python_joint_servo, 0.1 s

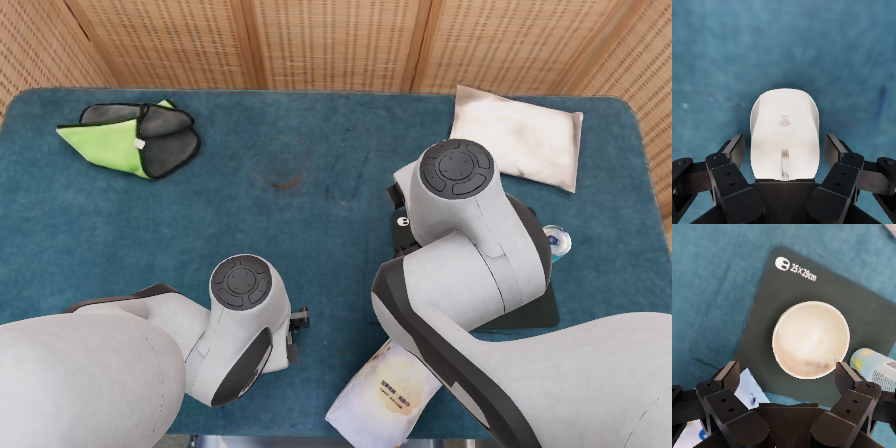R joints 9 -2 2 -143 -18 143 -45, 469 -182 158, 8 -17 -98, 43 -88 19, 85. L joints -18 12 -5 -156 4 167 98, 361 92 19, 0 0 -100, -17 98 0, 71. Camera 227 -11 868, 37 -1 -93, 2 -100 2
right.servo_j([0.152, -0.030, 0.043, -2.498, -0.310, 2.489, -0.793])
right.gripper.move(0.085)
left.servo_j([-0.310, 0.205, -0.086, -2.723, 0.068, 2.923, 1.719])
left.gripper.move(0.071)

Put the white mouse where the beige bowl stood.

left.servo_j([-0.311, 0.208, -0.085, -2.723, 0.070, 2.926, 1.718])
left.gripper.move(0.030)
